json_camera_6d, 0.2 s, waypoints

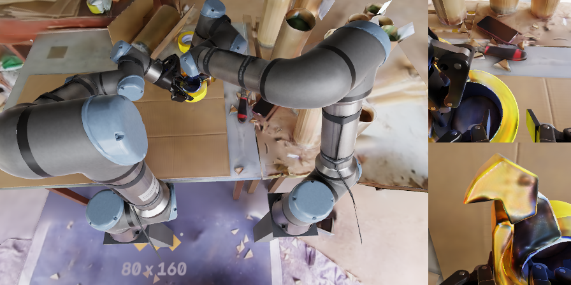R -101 -286 1021, -33 46 83, 10 89 -45, 36. L -98 -198 973, 64 28 71, 11 89 -45, 48. Camera 928, -1 -45 -89
{"right": {"position": [-0.101, -0.286, 1.021], "rotation": [0.939, 0.062, 0.339, 0.105, 0.886, -0.452], "gripper": 0.036}, "left": {"position": [-0.098, -0.198, 0.973], "rotation": [0.758, -0.366, -0.540, 0.108, 0.887, -0.450], "gripper": 0.048}}

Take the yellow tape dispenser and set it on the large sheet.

{"right": {"position": [-0.101, -0.286, 1.021], "rotation": [0.939, 0.062, 0.339, 0.104, 0.886, -0.453], "gripper": 0.000}, "left": {"position": [-0.094, -0.196, 0.977], "rotation": [0.756, -0.367, -0.541, 0.107, 0.886, -0.451], "gripper": 0.048}}
